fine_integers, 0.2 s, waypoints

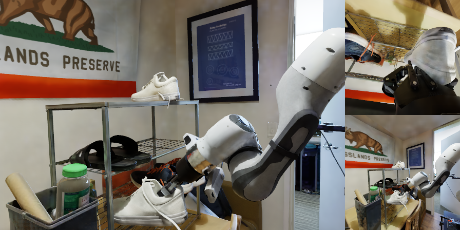R 581 156 336, 74 5 -67, -22 96 -16, 9. Camera 130 694 621, 60 -80 -6, -80 -60 -2
58079,15598,33636,-3430,22846,-765,865

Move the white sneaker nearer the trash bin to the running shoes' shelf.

62630,16059,32780,-3077,21845,-876,3
